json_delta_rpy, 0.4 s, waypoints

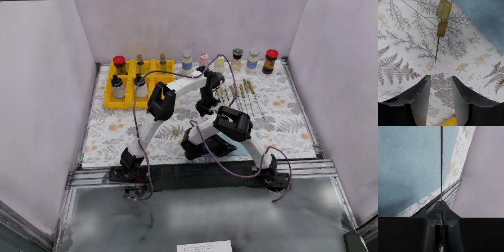R 138 -155 47, 53 -73 -43, 27 -34 90, 1. L 309 -21 75, -18 -18 -97, -75 66 2, 28. Camera -593 17 1155, 61 3 -79, 4 -100 0

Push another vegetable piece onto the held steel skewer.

{"right": {"position": {"x": 0.0, "y": 0.0, "z": -0.1}, "grip": 0.00}, "left": {"position": {"x": -15.8, "y": 42.8, "z": -4.5}, "rotation": {"roll": 1.1, "pitch": 0.2, "yaw": 47.7}, "grip": 0.32}}
